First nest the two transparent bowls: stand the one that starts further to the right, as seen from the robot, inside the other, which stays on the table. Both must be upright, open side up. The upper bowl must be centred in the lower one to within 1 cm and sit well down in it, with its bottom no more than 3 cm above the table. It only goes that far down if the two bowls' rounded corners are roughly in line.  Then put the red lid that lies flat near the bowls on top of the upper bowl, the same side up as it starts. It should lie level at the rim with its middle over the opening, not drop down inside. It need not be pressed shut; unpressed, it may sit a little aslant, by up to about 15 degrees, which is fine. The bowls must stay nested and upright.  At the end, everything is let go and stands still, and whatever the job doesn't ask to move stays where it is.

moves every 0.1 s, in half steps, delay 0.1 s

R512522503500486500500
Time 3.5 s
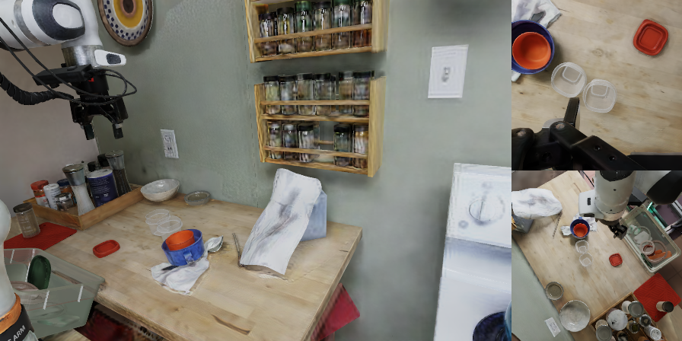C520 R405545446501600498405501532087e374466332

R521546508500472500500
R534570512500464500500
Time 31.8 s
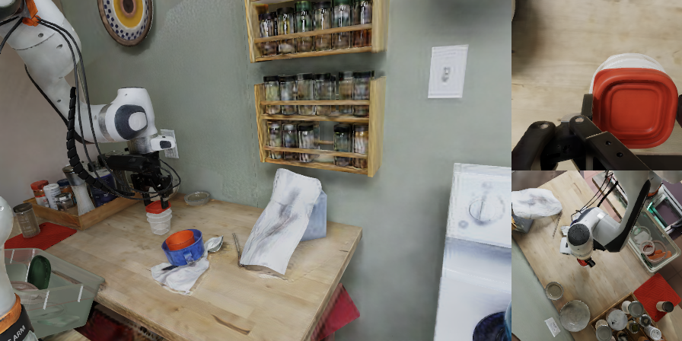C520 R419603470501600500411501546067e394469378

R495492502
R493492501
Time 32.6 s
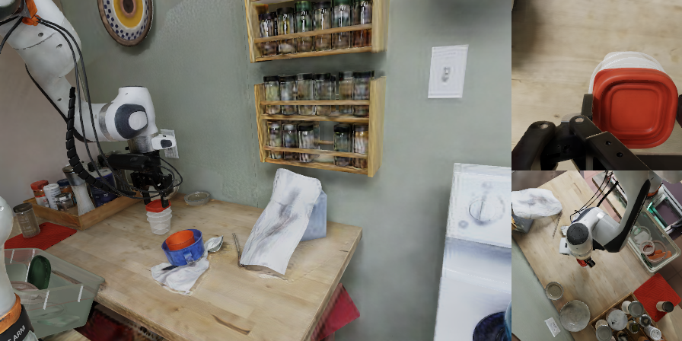C520 R419603471500600501410499544067e394469377

R496498494
R496498494
R496500494
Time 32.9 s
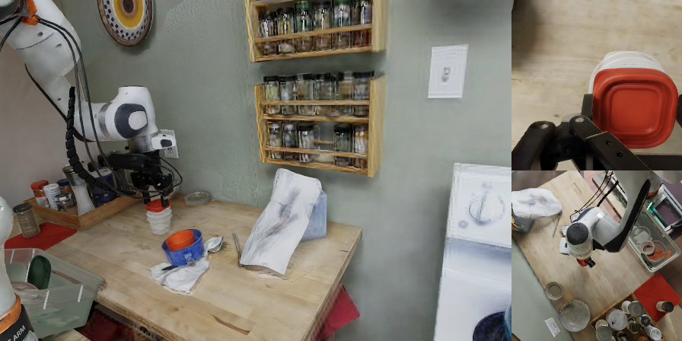C520 R419602470500600500410499544067e394469377

R497500496
R497500496
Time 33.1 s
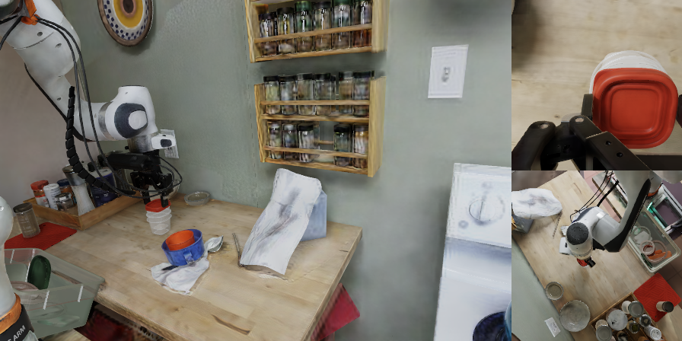C520 R419602470499600500410499544067e394469377

hold
hold
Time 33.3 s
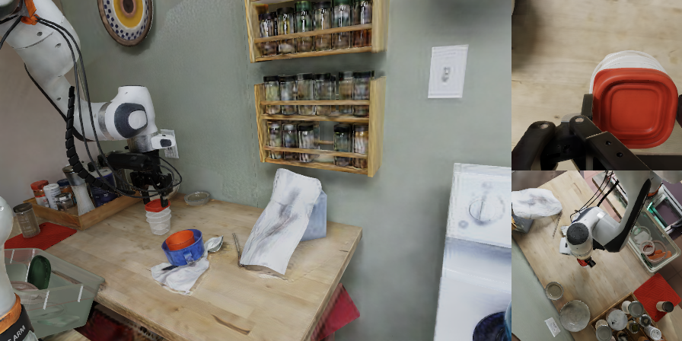C520 R419602470499600500410499544067e394469377

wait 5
R499502497501498498490
R496504494
R496508494
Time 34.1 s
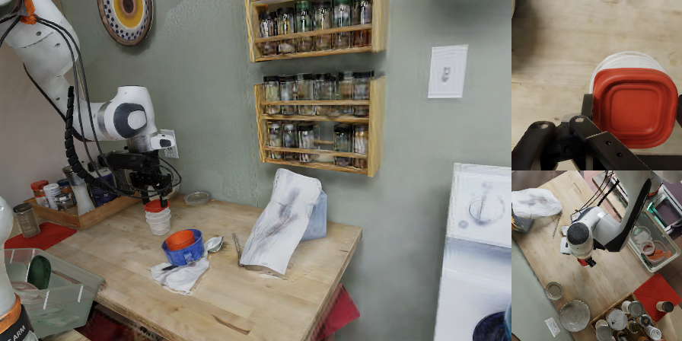C520 R418602469499600500410500544067e394468377

R499510497
R501512503
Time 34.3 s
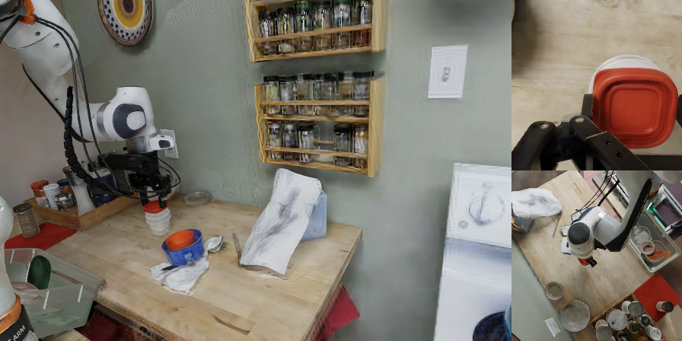C520 R418603469499600499410500544067e394468377

R504514506
R504516506
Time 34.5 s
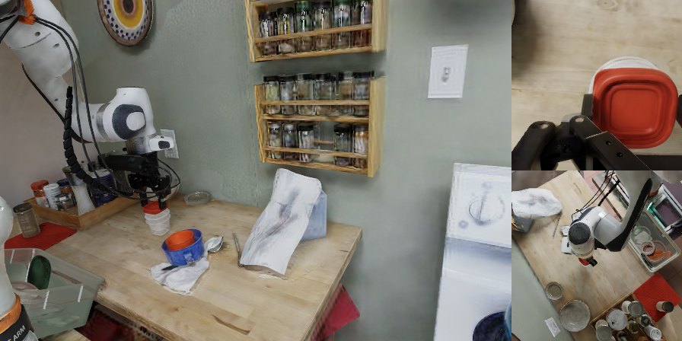C520 R418603468499600499410500544067e394468376

R503518508
R505518509
R505520509
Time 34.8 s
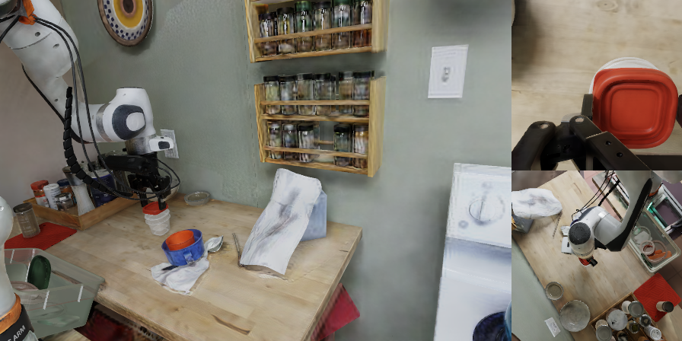C520 R418603468499600499410500544067e394468376

R505520509
R506518512
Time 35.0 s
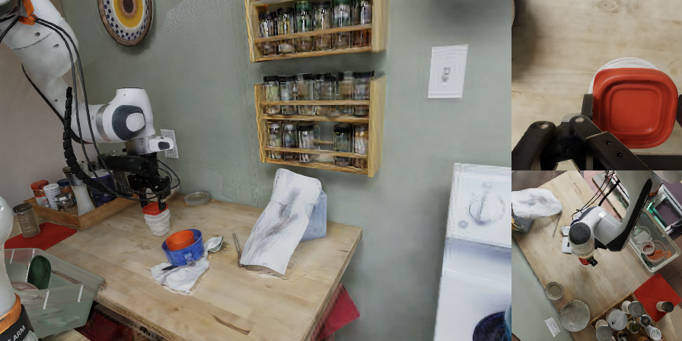C520 R418604468499600499410500544067e394468376

R506516512503498499520
R506516512503498499520
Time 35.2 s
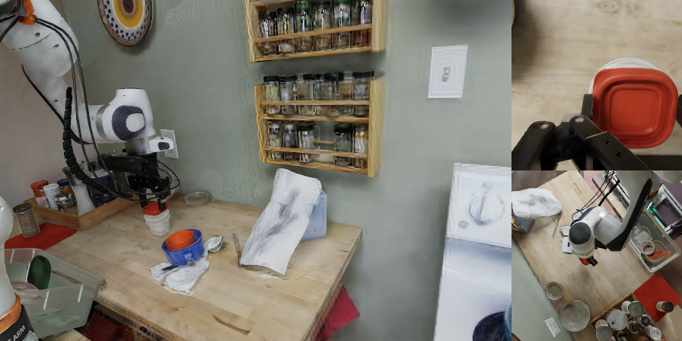C520 R418604468499600499410500544067e394468377

R506516512503498499520
R506516512503498499513
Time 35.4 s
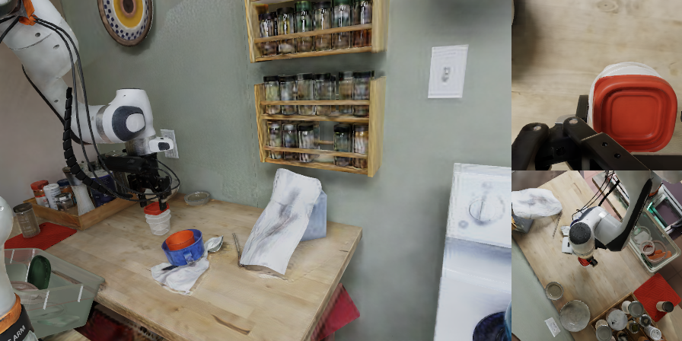C520 R418604468499600499410500544079e394468377

R505512509
R504506506
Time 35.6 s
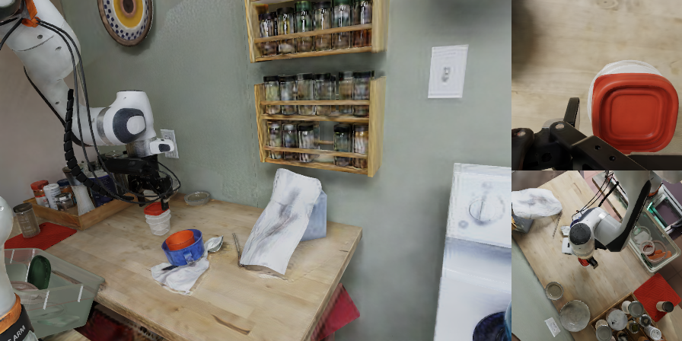C520 R418606468499600500410499543087e394469378

R505500504
R505496503
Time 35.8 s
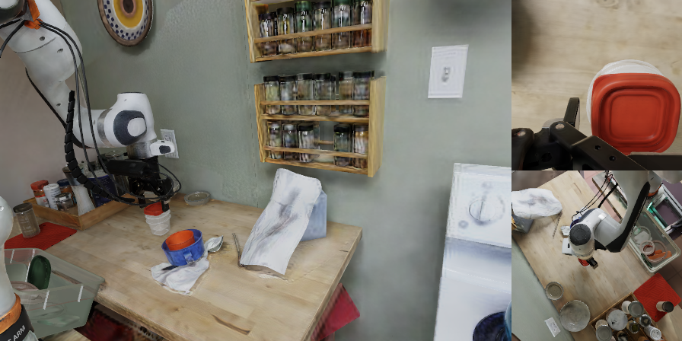C520 R418606469499600500410499543087e394469379

R504494502
R504494502
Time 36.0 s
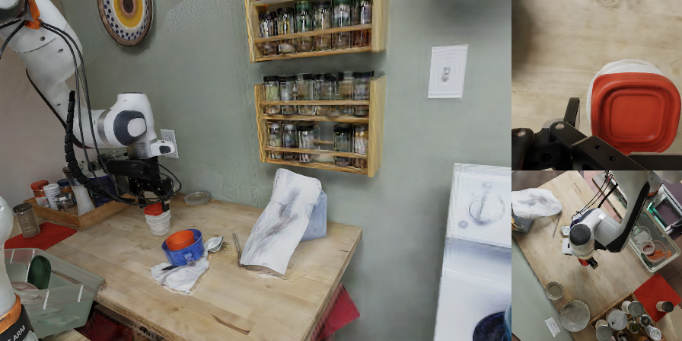C520 R418606469499600500410499543087e394469379

R504494502
R504494502
R503478499
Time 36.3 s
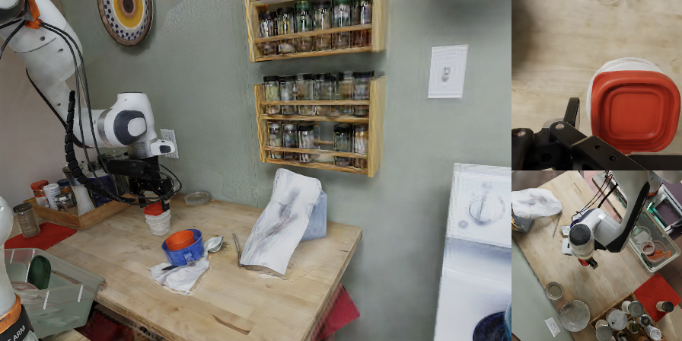C520 R418606469499600500410499543087e394469379

R503464499
R500434496
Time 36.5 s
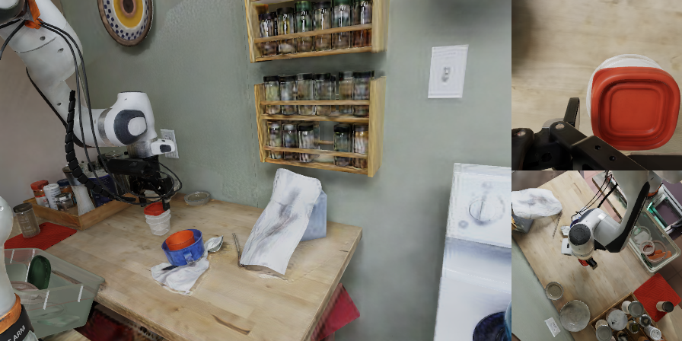C520 R418605470499600501410499543087e394469378

R498410490
R497406488
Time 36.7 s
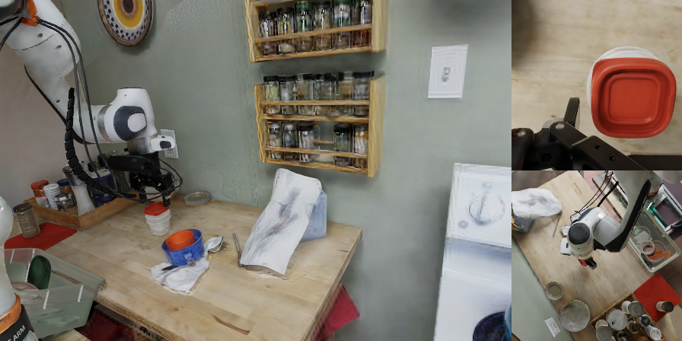C520 R419600471500600502410499543087e393468376

R496410485
R494428484
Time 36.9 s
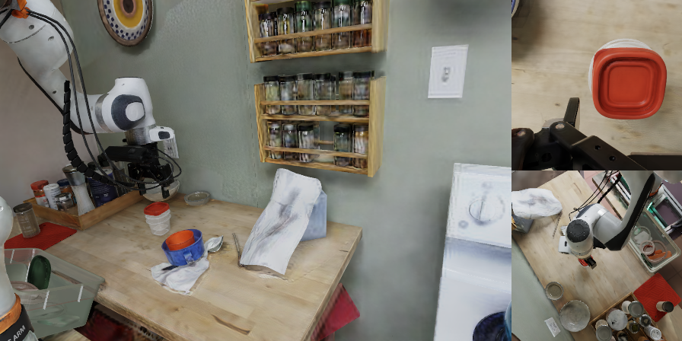C520 R419593471501600502410500543087e392467372

R493444483
R492466485
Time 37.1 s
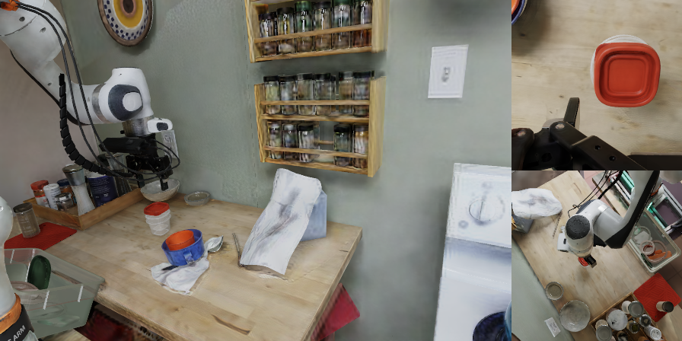C520 R419589471501600502410500543087e391466369

R491482487
R491492487
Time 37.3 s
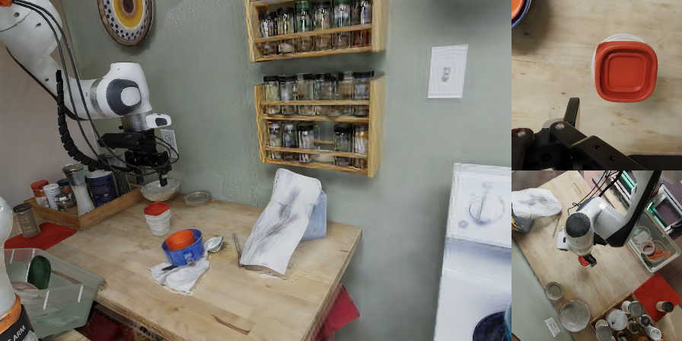C520 R419587471501600502409500543087e390466368

R492496489495500502500
R493496492
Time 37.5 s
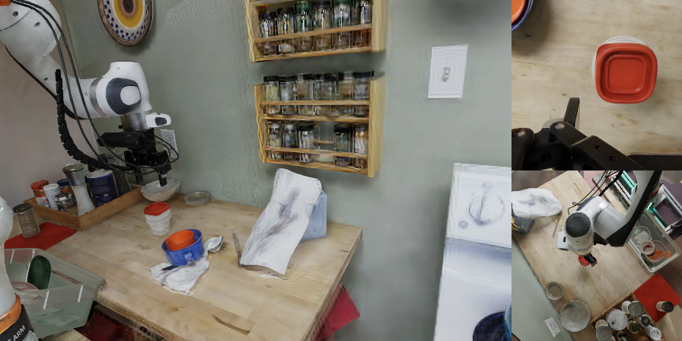C520 R419587470501600501409500543087e390465368

R493494497
R494496499
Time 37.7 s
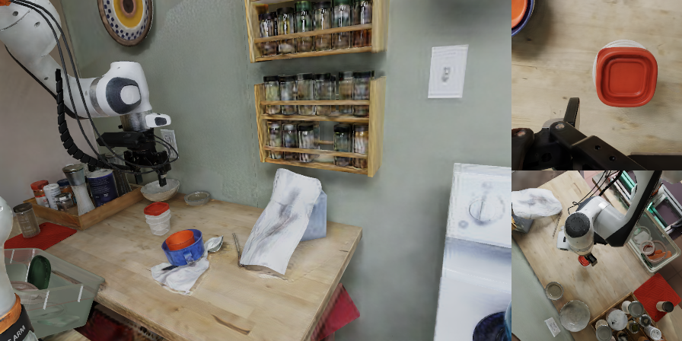C520 R419587469501600500409501543087e390465368

R494498499
R495500502
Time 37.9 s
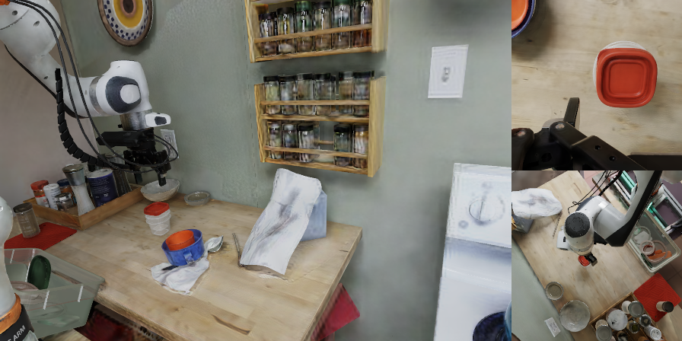C520 R419586469501600500409501543087e390465368

R495500502
R496500500
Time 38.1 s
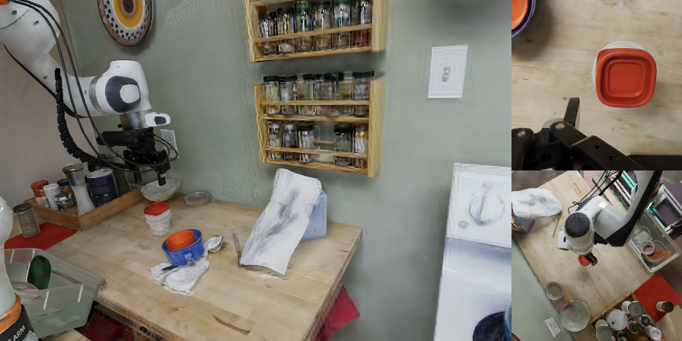C520 R419586469501600500409501542087e390465367

hold
hold
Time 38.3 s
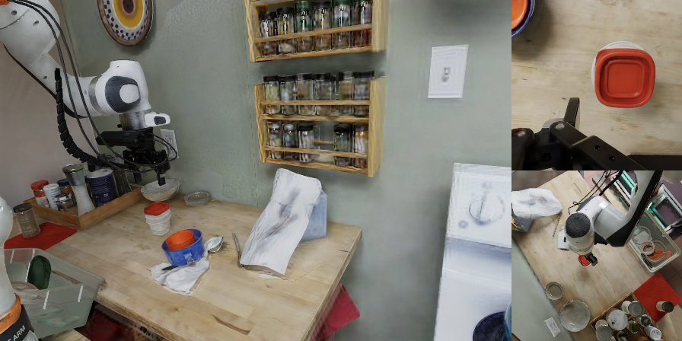C520 R418586469501600500409501542087e390465367

hold
hold
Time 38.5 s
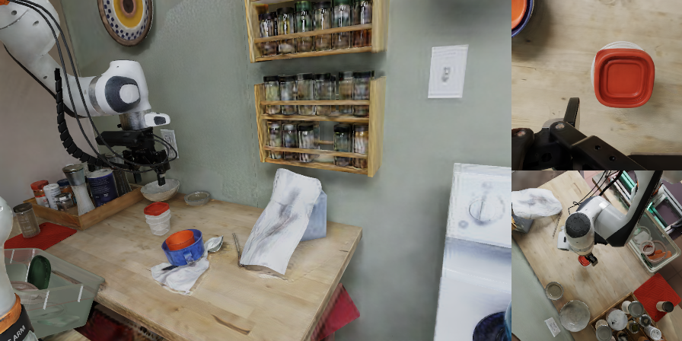C520 R418586469500600500409501542087e390465367

hold
hold
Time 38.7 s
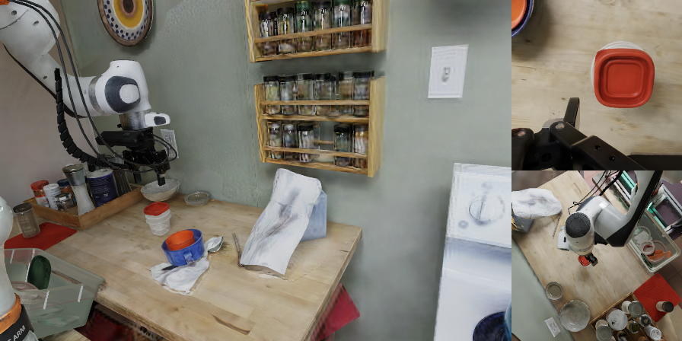C520 R418586469500600500409500542087e390465367

hold
hold
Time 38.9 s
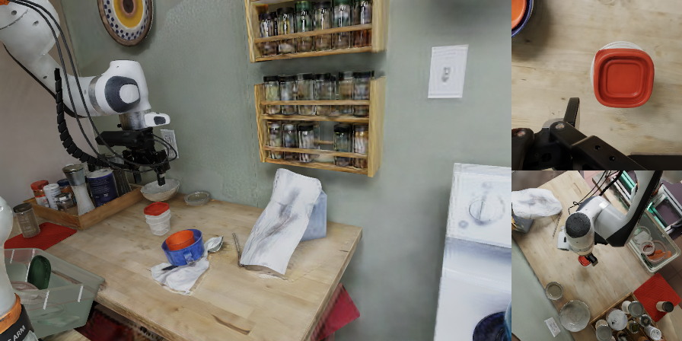C520 R418586469500600500409500542087e390465367

hold
hold
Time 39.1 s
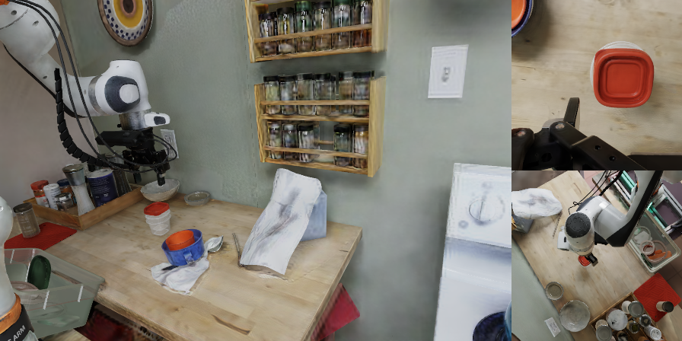C520 R418586469500600500409500542087e390465367

hold
hold
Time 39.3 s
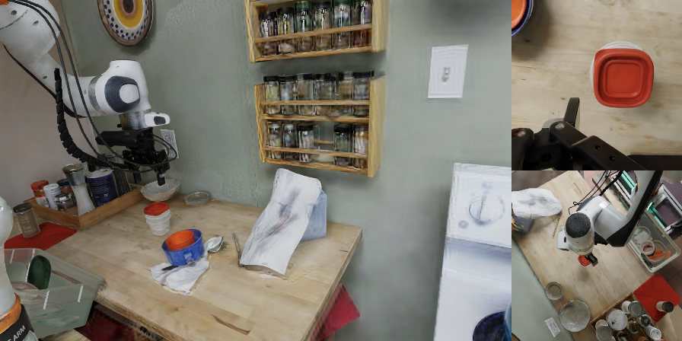C520 R418586469500600500409500542087e390465367

done
